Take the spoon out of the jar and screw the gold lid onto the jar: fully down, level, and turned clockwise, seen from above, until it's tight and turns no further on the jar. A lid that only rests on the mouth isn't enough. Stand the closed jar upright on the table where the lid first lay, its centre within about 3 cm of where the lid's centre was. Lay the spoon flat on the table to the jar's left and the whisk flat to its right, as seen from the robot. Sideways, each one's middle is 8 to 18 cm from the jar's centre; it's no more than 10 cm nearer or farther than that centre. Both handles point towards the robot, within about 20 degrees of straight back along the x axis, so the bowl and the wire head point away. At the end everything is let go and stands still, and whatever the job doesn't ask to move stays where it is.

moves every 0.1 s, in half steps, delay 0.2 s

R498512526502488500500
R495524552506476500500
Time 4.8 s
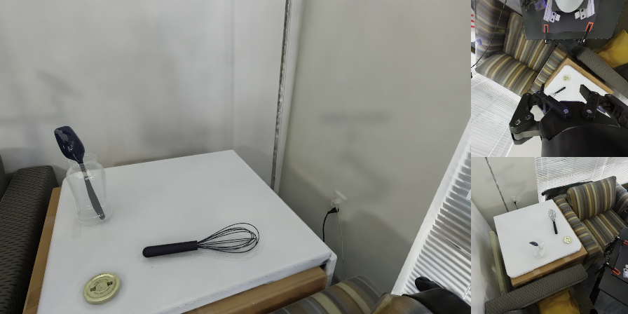C527 R424512289523597506418516555087e348452182

R491534578508464500500
R489542590508458502500
R489544594506456504500
R489544596506456506500
R489544596506456506500
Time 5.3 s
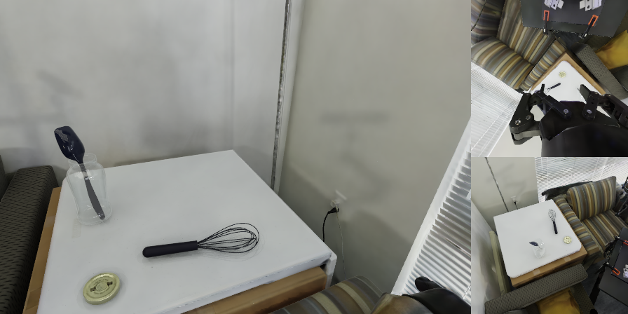C527 R423516299524596513411516543087e352449183

R489544598508456506500
R489544598508456506500
R491544598506456508500
R491542598506456508500
R493540600506456508500
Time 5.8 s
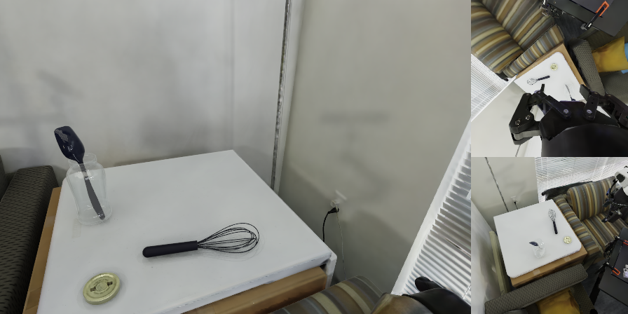C527 R421524316517595525402513516087e365440192

R493536602506456506500
R495536604506456506500
R495536606506456506500
R497538606506456506500
R499538608506456506500
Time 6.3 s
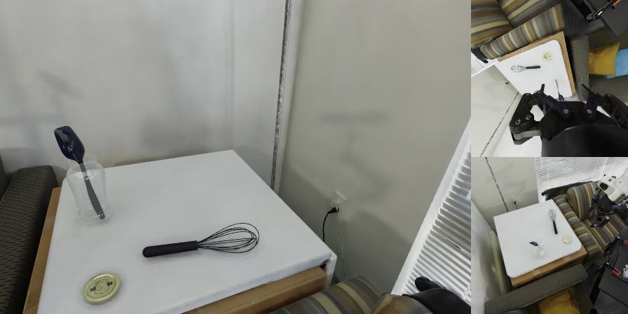C527 R418532332506594532401510491087e376433206

R501540608506456506500
R501540608506456506500
R503540610506456504500
R503540610506456504500
R505540610506456504500
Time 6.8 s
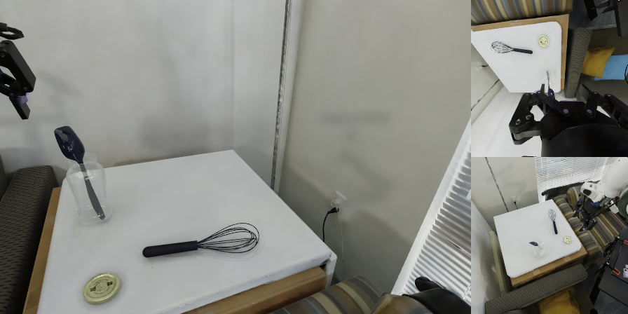C527 R416538346493593536406506467087e385430222

R505540610504456504500
R503542610504454504500
R501540610504454504500
R501540612504454504500
R501540612504454506500
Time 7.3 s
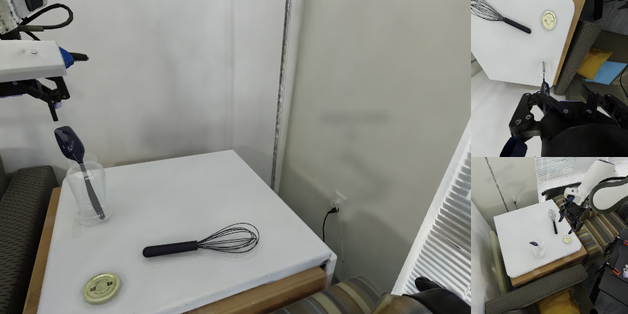C527 R415545362480591536417504444087e387431243

R501542612504454506500
R503542610504454508500
R505542610502454508500
R503540606502458508500
R503536598504462508500
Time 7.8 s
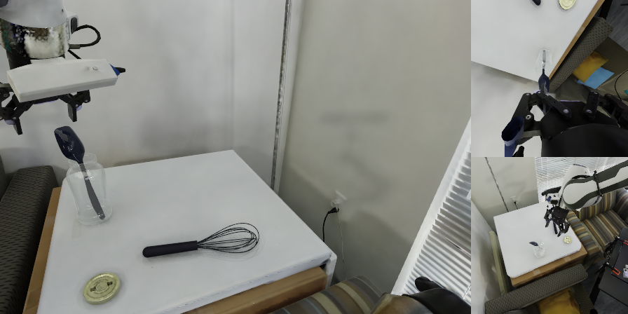C527 R412553379467590529437502422087e386439266

R501532586504468508500
R503520564504476508500
R503514556504480508500
R503508550504482508500
R501504546504484508500
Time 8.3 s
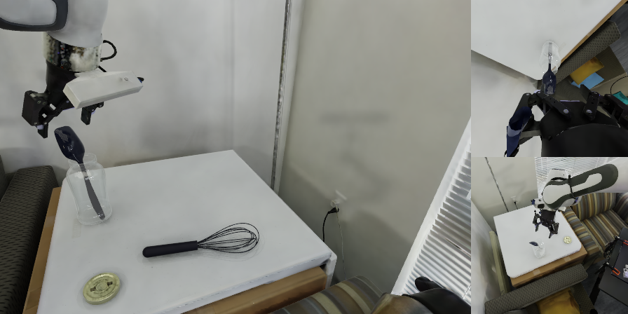C527 R412559391460589522452500412087e388449281

R502504542504486506500
R500504538504486506500
R500504536504486506500
R500504534502488506500
R502504534502488506500
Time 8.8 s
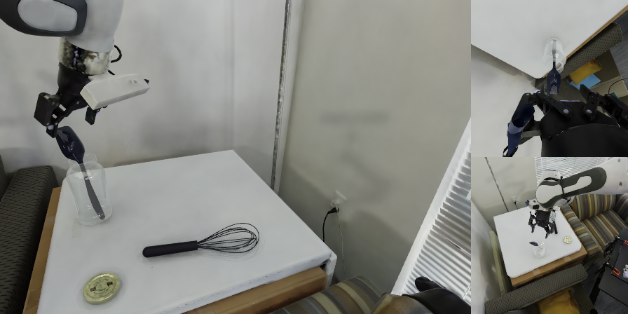C527 R411561396457588519459500409087e389453286

R504502528502490506500
R504500522504492504500
R504498516504494504500
R504494512502496504500
R502494512502496504500
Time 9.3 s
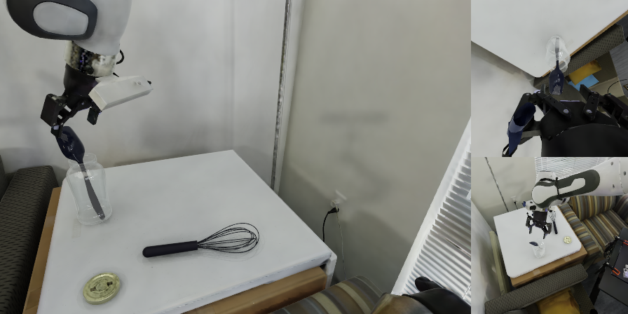C527 R411562398455588518462499408087e391456289

R502494510502496504500
R504496510
R502498506
R500500504
hold
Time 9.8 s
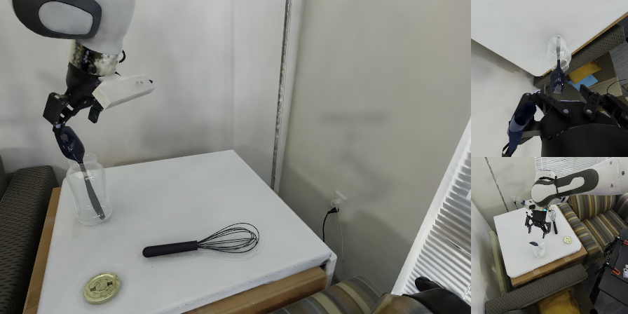C527 R412561399454587518463499407087e391457289

hold
hold
hold
hold
hold
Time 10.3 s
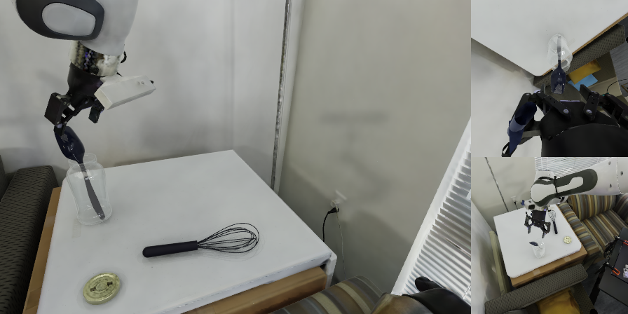C527 R412561400453587518464499407087e392458290

R492518502500516500500
R484536504500530500500
R474560508500530498500
R464576508498522496500
R464570508498514496500
R472560510498510496500
R486538506498508496500
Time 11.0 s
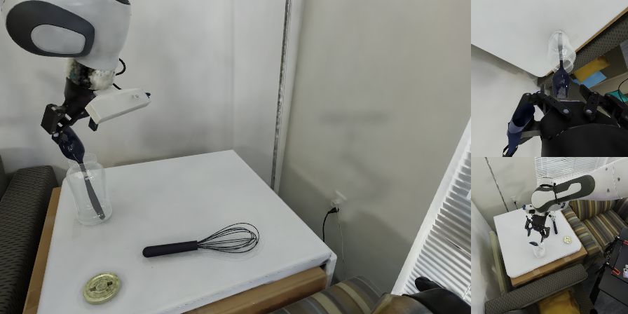C527 R407570402454586523454500411087e390459291

R498520502498506496500
R504506502500506496500
R504500504500506496500
R504500502500506496460
R504500502500506496460
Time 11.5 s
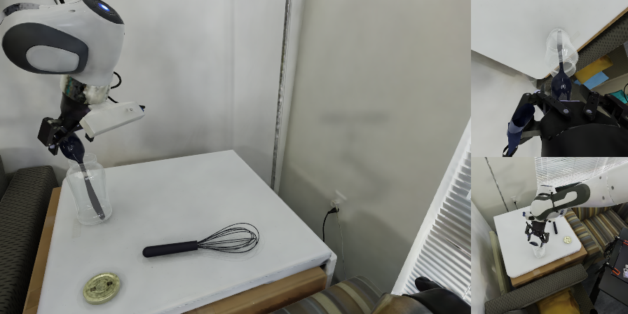C527 R405574403454586523454499411087e390461293

R502500500500506496460
R498500498500504498460
R496502496498502498460
R498500494498500498460
R498500492498500498460
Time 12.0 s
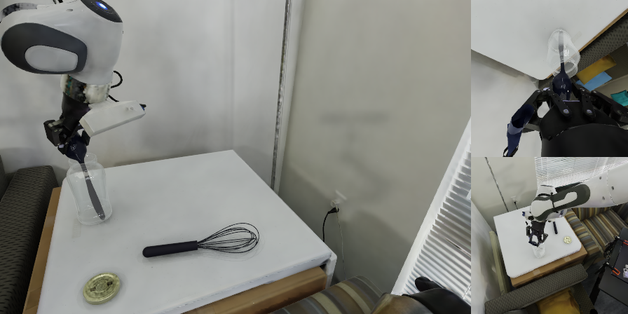C527 R406574404456586524452500413053e389461293

R500500492500500500460
R500500492
R500500492
R498500494
hold
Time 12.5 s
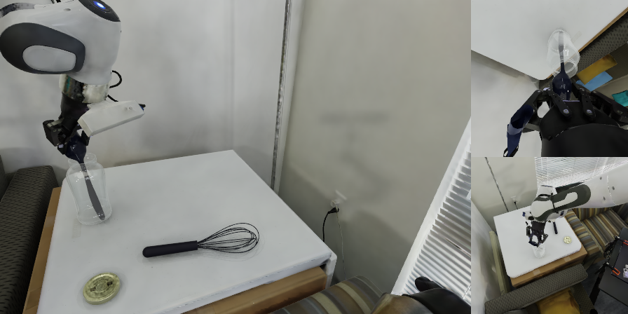C527 R405574403456587525451500413053e389461293

R494454502
R488408506
R482364510
R478336508
R478326508
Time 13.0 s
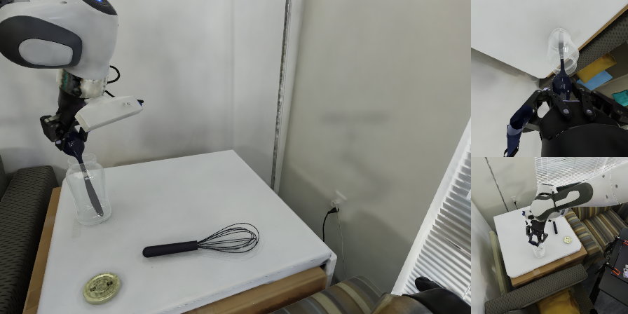C527 R404570404457586525451501413053e389458291

R480328508
R482336508
R484340510
R492390510
R500438508
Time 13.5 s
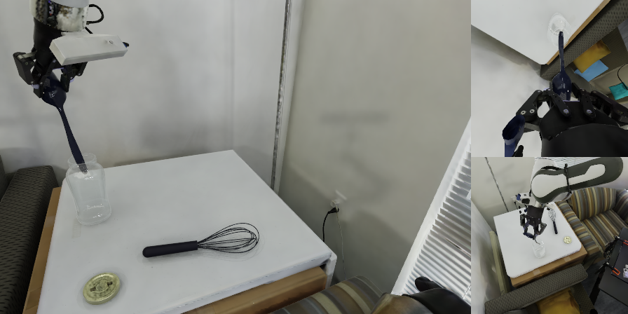C527 R399539405456586526451501413053e387449281

R506478506494498498490
R508500506494498498490
R508502506494498498490
R510500508
R510498510
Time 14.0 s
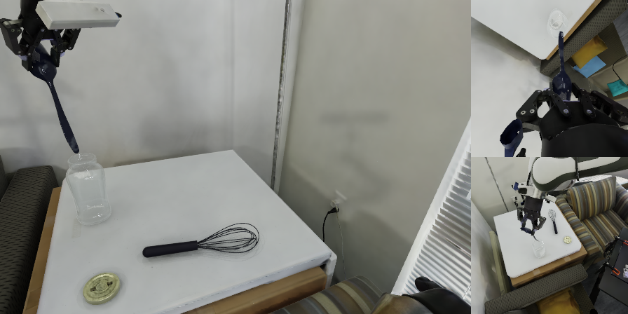C527 R398528405456586526451501413053e387446278

R508498512
R506498510
R504498506
hold
hold
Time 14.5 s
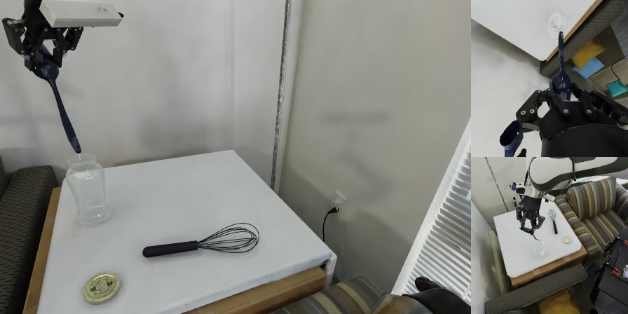C527 R398528406456587524451500413053e387448280

hold
hold
R496500498
R496500498
R496500498
R496500498
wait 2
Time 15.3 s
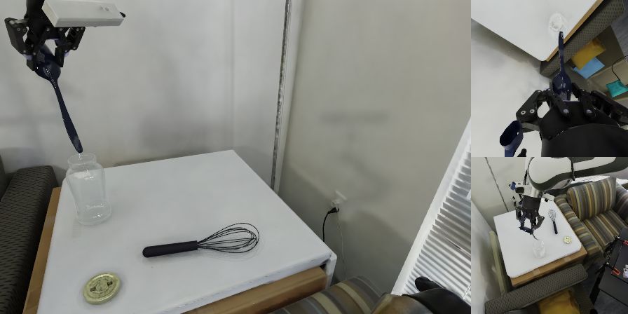C527 R399528407456587524452499413053e387448280

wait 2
R516498488498516496490
R530498480496532492490
R542502473494544488490
R546504465492550486490
R542510461490554486490
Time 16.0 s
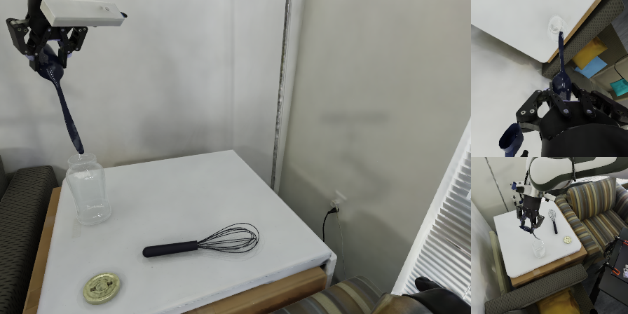C527 R403529406461588526442499418053e387447279

R540518458490554488490
R538530460490554488490
R538540460490554488490
R538552462488556490490
R536560462488556490490
